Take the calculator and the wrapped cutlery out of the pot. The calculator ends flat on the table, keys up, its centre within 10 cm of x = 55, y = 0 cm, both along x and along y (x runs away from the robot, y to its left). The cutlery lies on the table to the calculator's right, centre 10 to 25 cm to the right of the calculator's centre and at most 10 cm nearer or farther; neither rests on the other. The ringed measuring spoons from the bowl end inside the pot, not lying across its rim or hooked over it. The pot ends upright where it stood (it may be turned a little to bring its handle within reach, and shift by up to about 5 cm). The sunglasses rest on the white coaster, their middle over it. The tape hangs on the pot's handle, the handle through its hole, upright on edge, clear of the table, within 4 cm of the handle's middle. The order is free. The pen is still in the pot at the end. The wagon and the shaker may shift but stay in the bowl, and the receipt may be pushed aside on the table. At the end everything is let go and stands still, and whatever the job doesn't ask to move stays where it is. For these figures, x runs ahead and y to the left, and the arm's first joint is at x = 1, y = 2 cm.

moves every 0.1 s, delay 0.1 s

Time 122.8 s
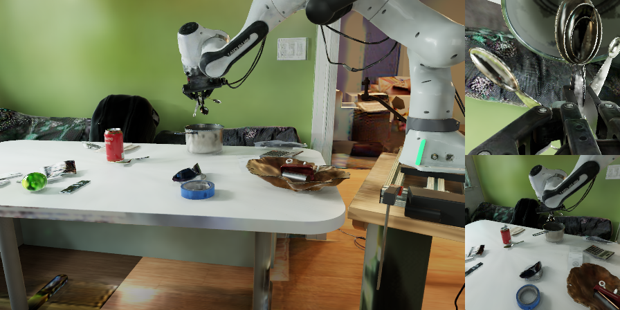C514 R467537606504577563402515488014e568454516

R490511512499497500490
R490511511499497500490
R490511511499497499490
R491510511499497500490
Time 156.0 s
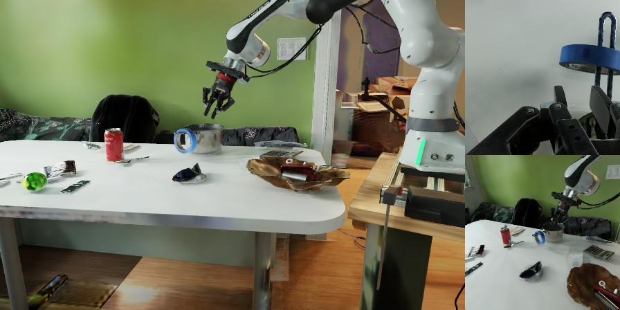C514 R476546573457586474414469540029e596434541

R501498493498497501500
R499497494498497501500
R499496496498497501500
R499497497
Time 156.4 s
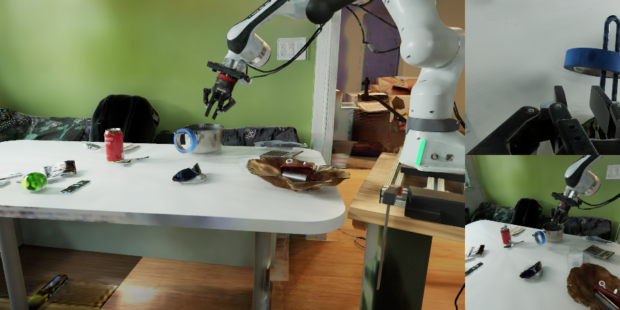C514 R477546571457586472413469539029e597434541

R499497499
R498498500
R498499501
R498500501
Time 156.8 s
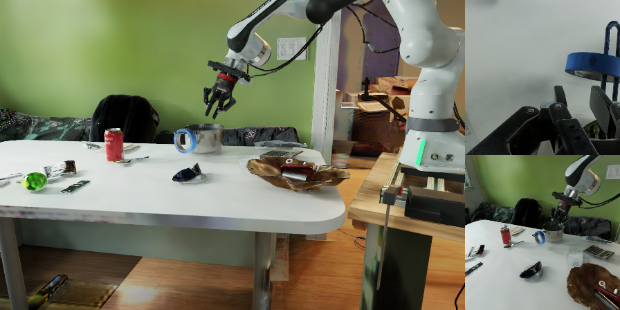C514 R477546570457586471413469538029e597434541

R498500501
R498500501
R498500501
R498500501
R498501501
R499502501
R499502500
R499502500
R499502500
R499502500
R499502500
R499502500
hold
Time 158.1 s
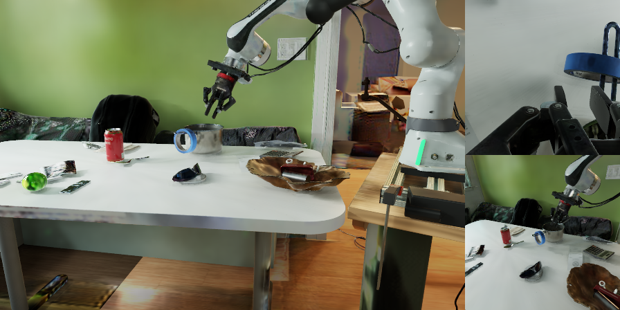C514 R477545570457585470413469538029e597434541

hold
hold
hold
hold
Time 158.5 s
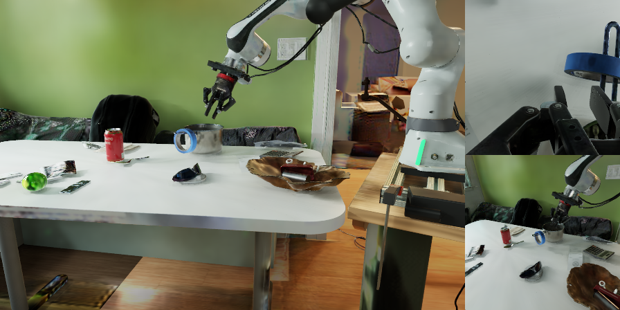C514 R477545570457585470413469538029e597434541

hold
hold
hold
hold
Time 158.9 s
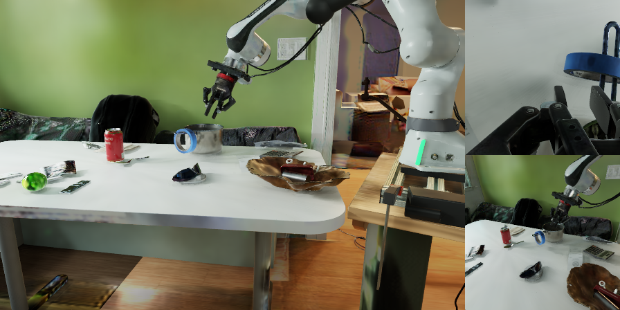C514 R477545570457585470413469538029e597434541

hold
hold
hold
hold
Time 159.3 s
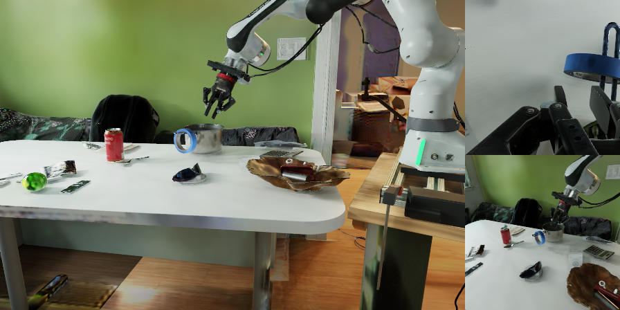C514 R477545570457585470413469538029e597434541

done
